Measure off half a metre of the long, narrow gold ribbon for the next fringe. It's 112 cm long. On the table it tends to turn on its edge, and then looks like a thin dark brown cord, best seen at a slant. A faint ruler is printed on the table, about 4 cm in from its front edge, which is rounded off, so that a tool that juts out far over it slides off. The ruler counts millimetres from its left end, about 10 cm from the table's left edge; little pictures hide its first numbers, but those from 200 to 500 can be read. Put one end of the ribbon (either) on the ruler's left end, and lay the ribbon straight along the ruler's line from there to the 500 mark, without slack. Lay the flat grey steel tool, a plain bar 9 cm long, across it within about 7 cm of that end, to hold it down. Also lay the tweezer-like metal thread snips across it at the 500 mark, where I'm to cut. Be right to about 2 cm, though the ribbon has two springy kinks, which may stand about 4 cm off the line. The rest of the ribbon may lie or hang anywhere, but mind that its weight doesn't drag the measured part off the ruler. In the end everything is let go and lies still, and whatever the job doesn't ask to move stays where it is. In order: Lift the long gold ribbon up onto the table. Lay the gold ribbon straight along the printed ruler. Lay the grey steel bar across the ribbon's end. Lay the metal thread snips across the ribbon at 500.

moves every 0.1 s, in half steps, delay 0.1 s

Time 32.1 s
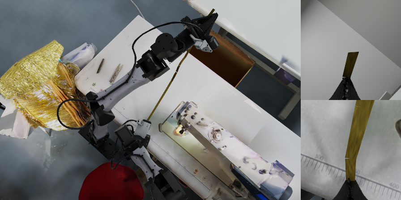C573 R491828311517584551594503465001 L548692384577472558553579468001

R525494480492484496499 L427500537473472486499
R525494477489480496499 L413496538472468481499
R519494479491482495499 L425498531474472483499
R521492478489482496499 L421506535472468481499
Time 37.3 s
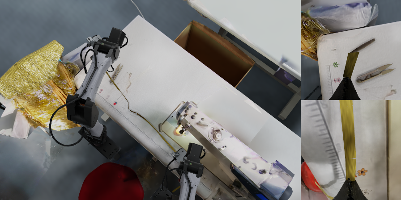C573 R547824269515599503580486559001 L442789386461588527577515562001

R519498472486480496499 L472584443457476494499
R517498474488484497499 L474574444458478495499
R519498472488484497499 L474578441455476495499
R519498472486482496499 L475580436455476495499
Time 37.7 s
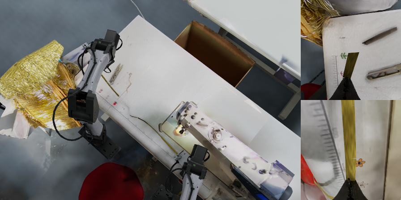C573 R550824267517599500575487564001 L438800381464593508571522567001

R517500474488482497499 L476572437456478496499
R517500474486482496499 L478572433455476495499
R519498472486482496499 L479572435455476495499
R515498478488484497499 L483564437458478495499
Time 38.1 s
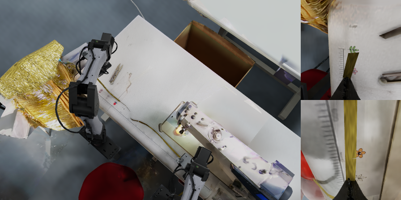C573 R553824264519598497571489569001 L434811375468594489565530570001

R517498476488484497499 L485566436458478495499
R515498478488484497499 L488560440461480495499
R514500479490486497499 L488556443462480497499
R512500480492490499499 L492548455470486498499
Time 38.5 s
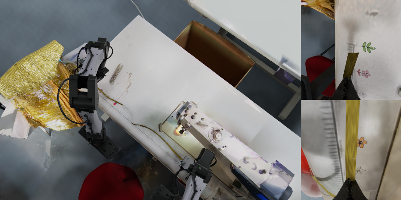C573 R556824261520598494568491573001 L432820369473593474560537571001

R511500481494492499499 L498540466477490500499
R510506487496494498499 L500534472483494501499
R507512489496494498499 L499534473484496502499
R506512495499494498499 L498528471484496502499
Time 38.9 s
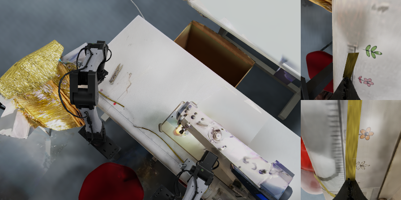C573 R557825259519598492567493574001 L432824369474593473559538571001

R510510503 L498524471484496502499
R509512508 L497522474482496504499
R507514509 L498524471482496504499
R506516508 L496526470481496502499
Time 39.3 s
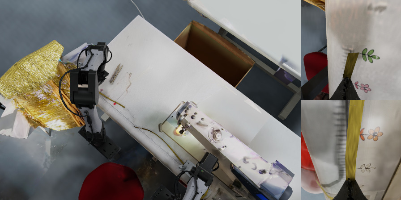C573 R557827258520598492566493575001 L432828369474593473559537571001

R506518508 L498524468482496504499
R506514508 L496518470482496504499
R506510508 L496514470482496504499
R506504508 L496510470482496504499
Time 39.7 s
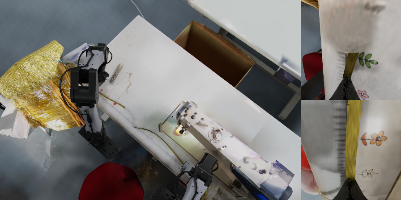C573 R557828258520598492566492575001 L432829369474593473559537572001

R506504508 L497508467481496502499
R505504506 L497506467480496503499
R505504506 L495506465480496503499
R504502505 L497504467482496504499
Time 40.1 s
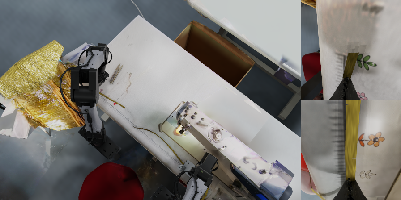C573 R557829259520598493566492575001 L432831369474592472559538571001

R502500503 L498496471485496504499
L498496471484498502499
L498496471486498501499
L497496474486500501499
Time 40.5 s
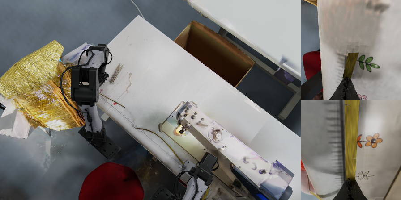C573 R558829259520598493565492575001 L432831367474591469557541571000

L498496478488500502500
L499498493
L501496504
L502498509
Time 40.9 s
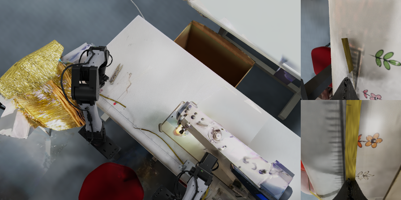C573 R558829259521598493565492575001 L431830364473589463557545568000

L500498510
L500498510
L500498510
L502498509
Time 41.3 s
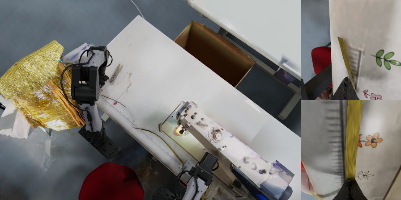C573 R558829259521598493565492575001 L431830364473589463557545568000

L502498509
L501498507
L502498509
L501498507
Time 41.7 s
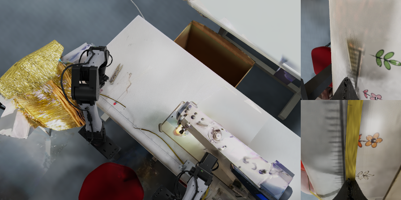C573 R558829259521598493565492575001 L431830364473589463557545568000

L501498507
L501498507
L499498506
L499498506
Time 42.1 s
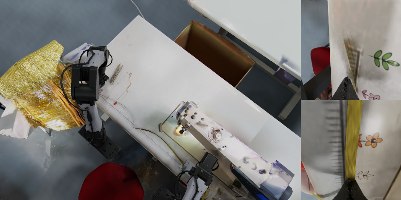C573 R558829259521598493565492575001 L431830365474590465557544569000

hold
hold
hold
hold
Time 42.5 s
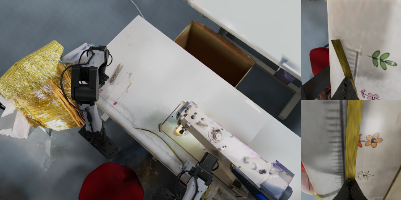C573 R558829259521598493565492575001 L431830365474590465557544569000

hold
hold
hold
hold
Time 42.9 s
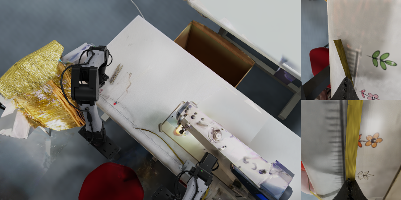C573 R558829259521598493565492575001 L431830365474590465557544569000

hold
hold
hold
hold
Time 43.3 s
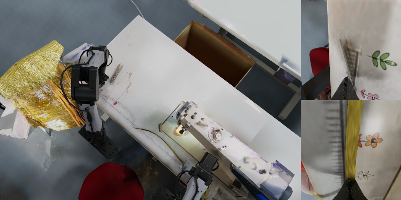C573 R558829259521598493565492575001 L431830365474590465557544569000

hold
hold
hold
hold
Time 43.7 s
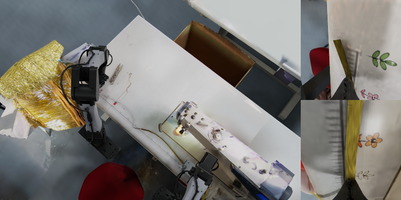C573 R558829259521598493565492575001 L431830365474590465557544569000

hold
hold
hold
hold
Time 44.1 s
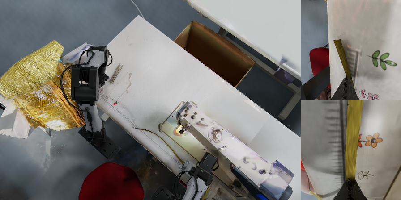C573 R558829259521598493565492575001 L431830365474590465557544569000

hold
hold
hold
hold
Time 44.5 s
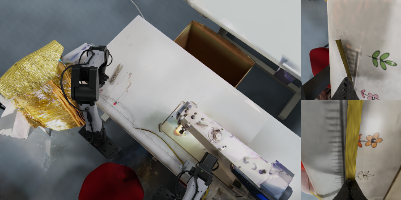C573 R558829259521598493565492575001 L431830365474590465557544569000

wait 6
L498488504502500499514
L498474507502500499509
L493474508514492492510
L488476502522486485500
L485484494529480479508
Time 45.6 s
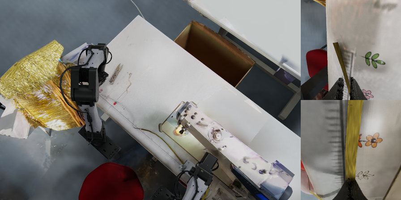C573 R558829259521598493565492575001 L430826369475593472555537574012

L490498490533478474505
L501512492520488477500
L506516501524488476505
L505516506527488473505
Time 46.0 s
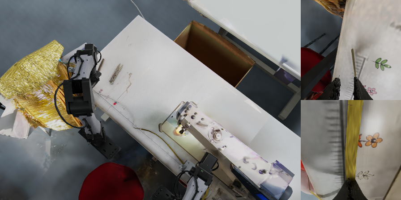C573 R558829259521598493565492575001 L427824368486598485549519585021

L506516501523490477500
L503510508528488478506
L504512512533488474506
L505514506525490477500
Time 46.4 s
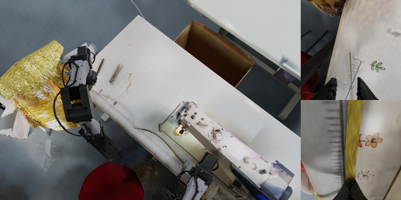C573 R558829259521598493565492575001 L425824367495600498542504591027

L507510509519496482500
L514512514511502488500
L516514508507504489500
L512516503504504492500
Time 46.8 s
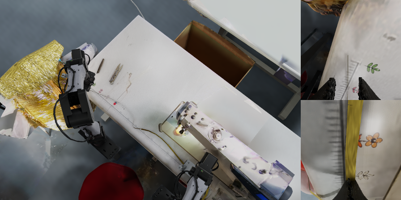C573 R558829259521598493565492575001 L425824368498600503540498592027

L513514500504504492500
L510512500502502493500
L507506502
L502502503
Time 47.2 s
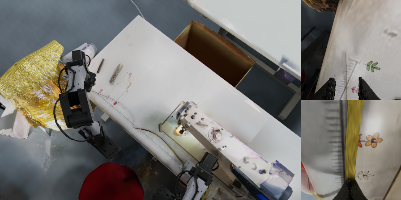C573 R558829259521598493565492575001 L426825368500600504541497591027

hold
hold
hold
hold
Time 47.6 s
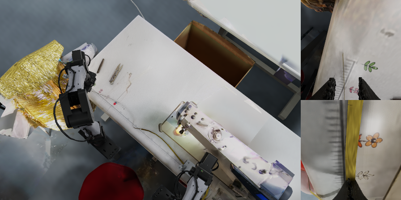C573 R558829259521598493565492575001 L426826369501600504541496591026

hold
L495514497498500501495
L493526495497500500495
L492532496
L494530499
L497530502
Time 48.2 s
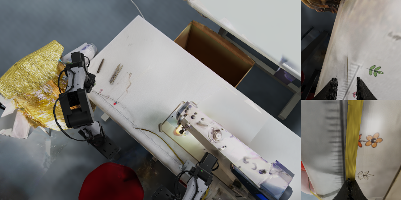C573 R558829259521598493565492575001 L425828368501600505541495591023

L500530503
L500528503
L498528501
L498530501
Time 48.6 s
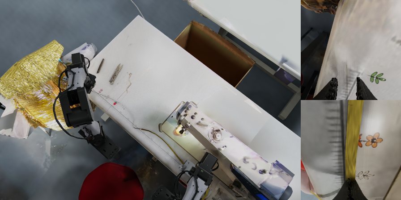C573 R558829259521598493565492575001 L425831368501600505541495591023

L500530500
L500524500
L500524497494500499500
L500524497494500499500
L500524497494500499500
L502524496494500499477
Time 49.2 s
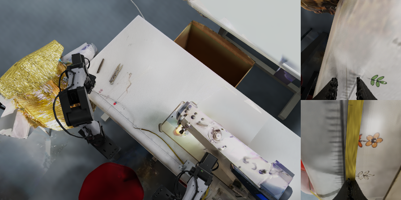C573 R558829259521598493565492575001 L425831368501600505541495591015

L500524497494500499477
L502524496494500499493
L502524496494500499500
L502524496494500499500
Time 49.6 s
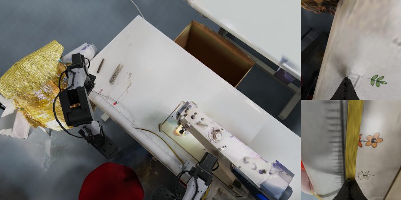C573 R558829259521598493565492575001 L425831368501600505541495591000

L502524496494500499500
L502524496494500499500
L502524496494500499500
L502524496494500499500
L502524496494500499500
L502524496494500499500
L502524496494500499500
L502524496494500499500
L502524496494500499500
L502524496494500499500
L502524496494500499500
L502524496494500499500
L502524496494500499500
L502524496494500499500
L502524496494500499516
L502524496494500499516
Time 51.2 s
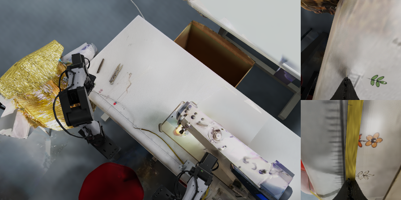C573 R558829259521598493565492575001 L425831368501600505541495591004

L502524496494500499512
L502524496494500499500
L502524496494500499500
L502524496494500499500
L502524496494500499500
L502524496494500499500
L502524496494500499500
L502524496494500499500
L502524496494500499500
L502524496494500499500
L502524496
L502524496494500499500
L502524496494500499500
L502524496494500499500
L502524496494500499500
L502524496494500499500
L502524496494500499500
L502528496494500499500
L502532496494500499500
L502536496494500499500
